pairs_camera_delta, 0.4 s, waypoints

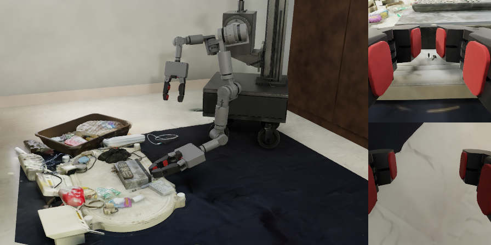R -86 -177 2785, -12 99 7, -91 -14 39, 106. L -169 267 1946, -88 37 -31, -41 -24 88, 33. Base. Camera 953, 0 -94 -34

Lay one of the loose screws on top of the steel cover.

R: position x=+0 y=+1 z=+1 rotation rx=+0.0 ry=+0.1 rz=+0.0 grip=+1 | L: position x=-1 y=-1 z=+0 rotation rx=+0.3 ry=+0.1 rz=+0.4 grip=+1 | base forward=+0 left=+0 turn_left=+0.0
